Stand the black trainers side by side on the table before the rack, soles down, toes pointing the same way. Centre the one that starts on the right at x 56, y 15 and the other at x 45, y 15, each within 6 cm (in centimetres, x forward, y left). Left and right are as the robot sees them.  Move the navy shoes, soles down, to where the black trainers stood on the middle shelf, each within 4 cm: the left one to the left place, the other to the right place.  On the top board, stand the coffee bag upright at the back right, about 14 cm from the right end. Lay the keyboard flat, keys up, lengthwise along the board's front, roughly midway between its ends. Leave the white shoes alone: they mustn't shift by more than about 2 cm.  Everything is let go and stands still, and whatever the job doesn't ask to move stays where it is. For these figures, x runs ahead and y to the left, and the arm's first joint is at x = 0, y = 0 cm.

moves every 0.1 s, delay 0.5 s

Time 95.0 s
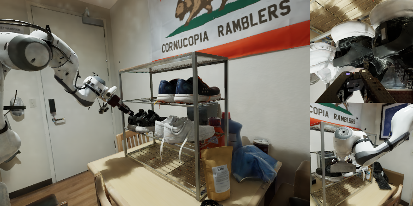C507 R461545488574566509489499599045e390466370

R501511505499498499500
R503511505
R501511504
R498510504499498500460
R496509504499498500460
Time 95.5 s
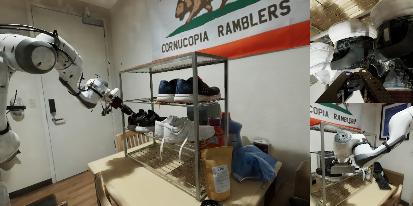C507 R465547489576565508490499599045e394468371

R495508504499498501460
R495509503498499501467
R496510501498499501476
R496510500498499501483
R497510500499499502484
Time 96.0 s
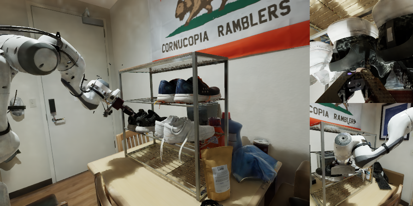C507 R467548489577564509489499599037e395468372

R497510500499499502484
R497510500
R497510500
R497510500
R497510500
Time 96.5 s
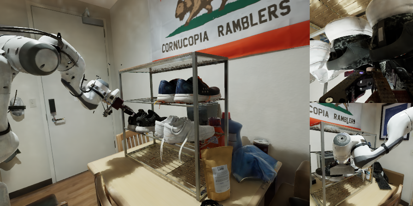C507 R467548490577563509489500599015e395469372

R497510500
R497510500
R497510500
R497510500
R497510500
R497510500
R497510500
R497510500
R497510500
R497510500
R497510500
R497510500
R497510500
R491505495
R486501491
R484501489
R483501487
R484502484498498501487
R485503483498499501489
R485503483498499501490
R487503485498499501490
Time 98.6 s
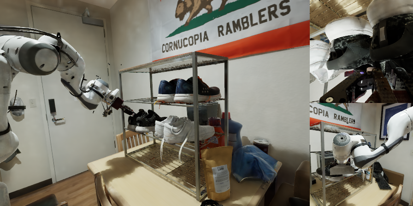C507 R466547490577563509489499599013e394468372

R489503487
R491503488
R492503490
R493503490
R493503491
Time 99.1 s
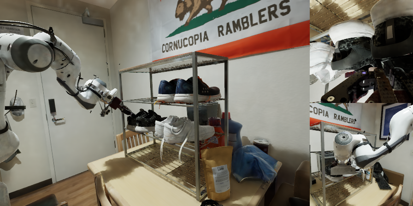C507 R463547488577564509489499599010e390467371

R495503493
R496503495
R498504497
R500503499
R501503501
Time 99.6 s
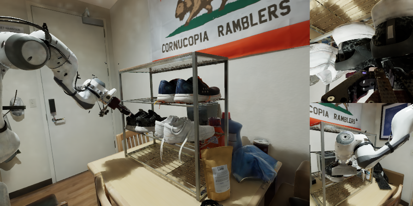C507 R462547487576564510488499599009e388465370

R501503501
R501503501
R501503501
R501503501
R501503501
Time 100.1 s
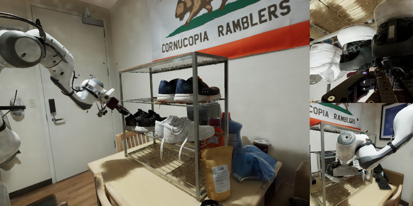C507 R460547485577564509488500599008e384464370

R501503501
R501503501
R501503501
R501503502500500501528
R501503502500500501528
R501503502500500501527
R501500502500500500518
R501499502500500500509
R501496503
R500494503
R500494503
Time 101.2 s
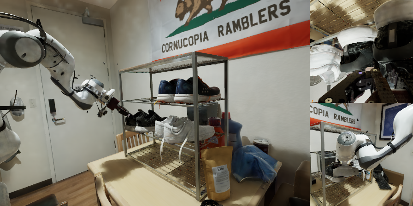C507 R460548485576564509488501599026e385465370

R500494503
R500494503
R500494503
R500495503
R500496502
R501497500500505501500
R502499499500510504500
R501504499501514507500
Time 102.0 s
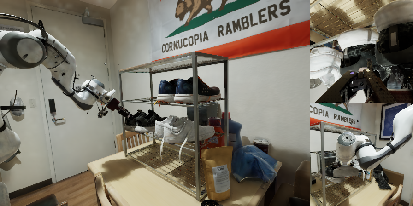C507 R460549485575565509488500599036e386465370

R499509501502517510500
R499513501503517511500
R499515502503517511500
R499515502503515509500
R500513501502511507500
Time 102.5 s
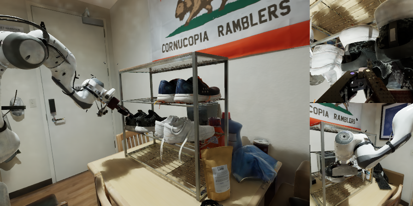C507 R460547484576565504493502600036e387465371

R500512500502508505500
R500510499502506504464
R500508498502505503464
R500505497502504502467
R500504497502504501476
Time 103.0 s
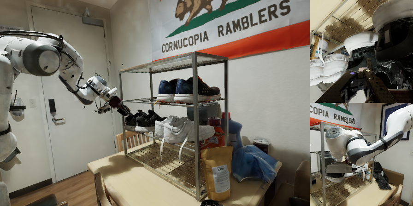C507 R460549485569572492510502599036e395469375

R500504498502503501478
R500504498502503501478
R500504499501502501479
R500504499
R500504499
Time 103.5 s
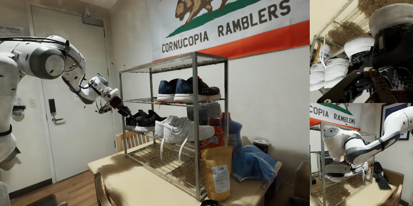C507 R460551485567574490513502599022e397471376

R500504499
R500504499
R500504500
R500504500
R500504500
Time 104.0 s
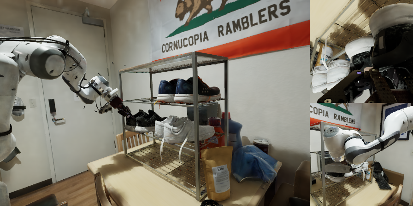C507 R460551485566574489515500599021e396470376

R500504500
R500504500
R500504500
R500504500
R500504500
R500504500
R500504500
R500504500
R500504500
R500504500
R490495492498499497490
R480487484496499494490
R470483476495499492490
R462479468495499490490
R462473465496499489490
R467466465497499488490
R474462467497498488490
R479461471497496489490
R481462467494494491490
R482463461491492492490
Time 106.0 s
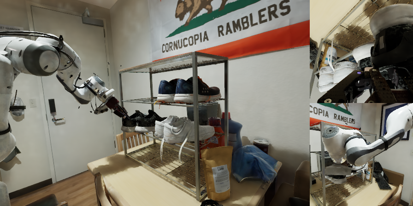C507 R453551481567573487516503599021e390468375

R488468465491492492490
R488473461492491495490
R486479458493490498490
R485484454493489502490
R490485462494491500490
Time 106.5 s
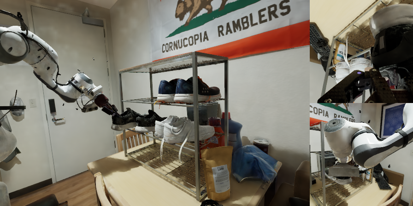C507 R440544471569571484516506598020e369462369

R488486462495490501490
R485488461496489502490
R482490459497487504490
R482491460498483505490
R482492462498479506490
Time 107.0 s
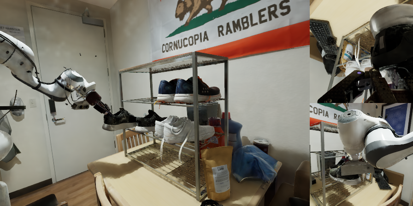C507 R433540458566573483510514598020e348462360

R489493471498474505490
R496494480498471503490
R506495492499470501490
R511496500499469500490
R516497508500469499490
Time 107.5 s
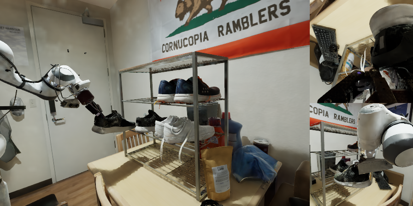C507 R425540446559580487497518598020e337465347

R519496514500469499490
R521497517500469498490
R522497520500468498490
R524500522501468497490
R525503523501468497490
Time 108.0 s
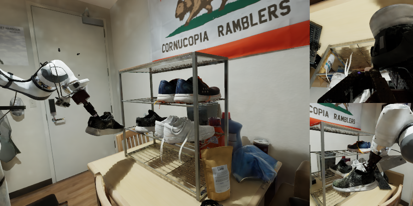C507 R423540441553585504466517592020e335468333

R526507522501468497490
R527509522501468498490
R529511521502469498490
R530512520503469497490
R532513518504471496490
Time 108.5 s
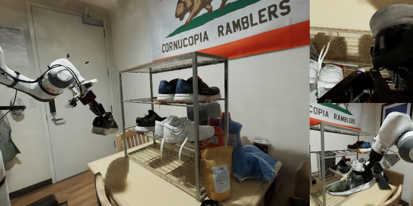C507 R431542446547586523436515575020e342466330

R532513517505472496490
R531513514506474495490
R531513513506476495490
R529513510507478495490
R526513509508480495490
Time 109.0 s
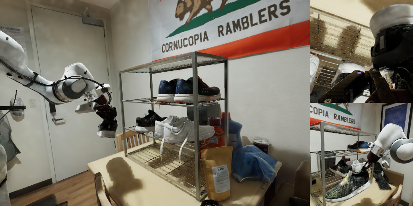C507 R441550452532586540412511546020e358462333

R519516506509481496490
R513519503510482497490
R502523500510485499490
R493525498511487500490
R486523498512488501490
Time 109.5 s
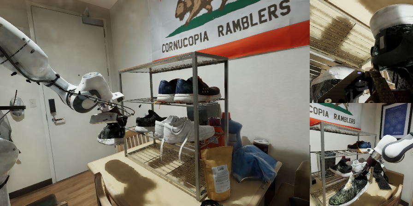C507 R449560453519584551403507524020e373462335

R483525496513490501490
R484526494515492501490
R487518497514494500490
R492519497514495499490
R496521499513496498490
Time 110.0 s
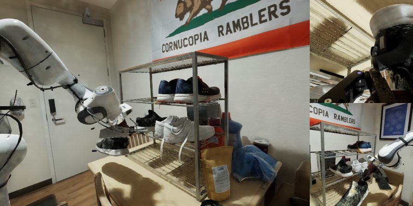C507 R452575450507580559400503508020e390465334

R499513502511497497490
R502516505510497496490
R504516507509497495490
R505511508507497495490
R504511510507497495490
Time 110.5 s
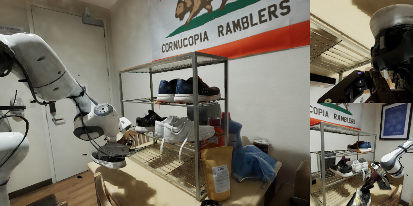C507 R449589445503576565400500504020e404473327

R504508511506497495490
R505506511506497495490
R506503512506498495490
R507500512506498495490
R508497512505498495490
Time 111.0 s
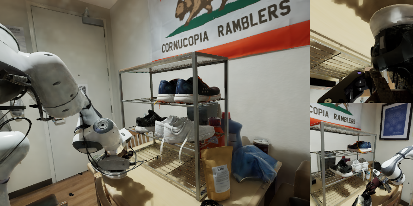C507 R449600442502574567400499504020e415482324

R508496511505497495490
R508496511505497494490
R508497510505497494490
R508500509504497494490
R508499509504498494490
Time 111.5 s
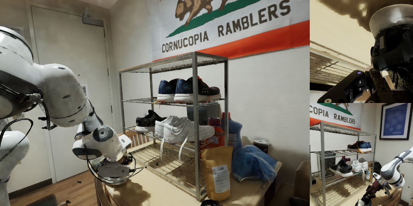C507 R448606442502574567400500504020e420486324

R508499509504498494490
R507499509504498495490
R507499508504497495490
R506499508504497495490
R506499508504497495490
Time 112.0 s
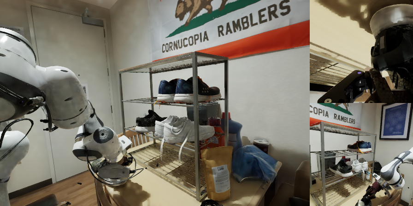C507 R448607442502574567400500503020e421487324

R506499508504497495490
R506499508504497496490
R506500508504498496490
R506500508504498496490
R506500508504498496490
R506499508504497496490
R506499508504497496490
R506500508504497496522
R506500508504497496522
R506500508504497496522
R507500507504498495514
R508498507504498495506
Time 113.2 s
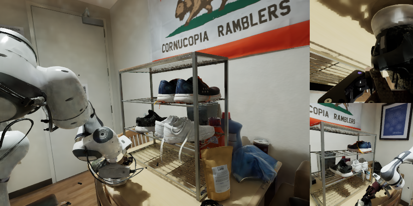C507 R449607442503574567400501503019e421488324

R507494508504498496500
R505494505503499497500
R505495504502500498500
R504495503
R504496502
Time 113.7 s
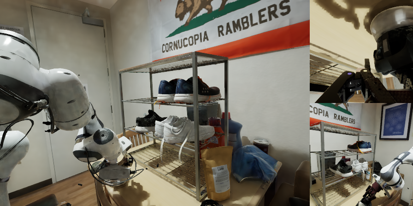C507 R449608443503573568400502502042e422489324

R503496501
R501497500
R495489491
R490479483498499500500
R496470473497499499500
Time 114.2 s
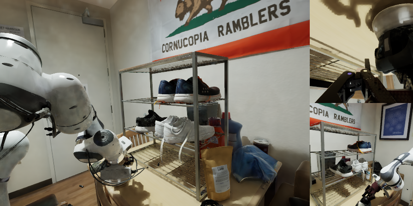C507 R450607444504572570400504501042e424491323

R499467464495500499500
R511470464490502498500
R519473469487504498500
R513477485484505502500
R505478499481505506500
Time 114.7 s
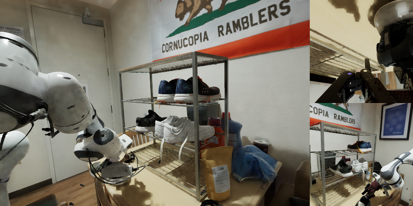C507 R452601444506569572400507502042e420489320

R492476509483510510500
R484475512485515513500
R482477508488520512500
R484481502491523510500
R488483498493525509500
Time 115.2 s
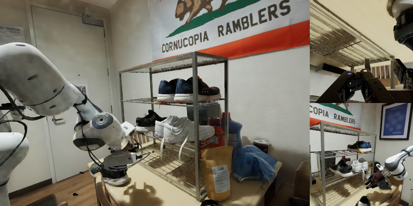C507 R461586437512571570401512505042e405479317

R489486496495525508500
R489488495496525507500
R489490495497524506500
R490492496498524505500
R491493497498524505500
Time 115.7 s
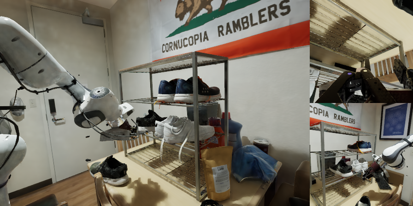C507 R460567445519575563403506522042e386466328

R491494500499525504500
R492493502500525504500
R494492505500525504500
R496492507501525503500
R498492511501526503500
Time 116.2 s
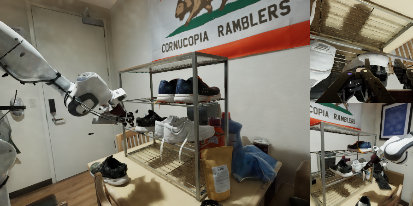C507 R460549448536573558412505548042e367462333

R499494514500527503500
R499497518500528503500
R501499521500529502500
R502504524500530502500
R504509523500530502500
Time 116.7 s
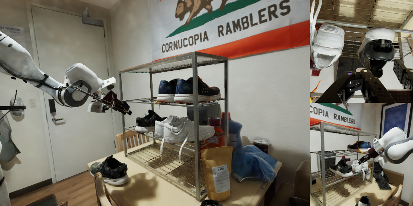C507 R459534453554567551428505569042e350462342

R506515513500525503500
R510520509500525503500
R512524506500525504500
R512526502499522505500
R512529497499519505500
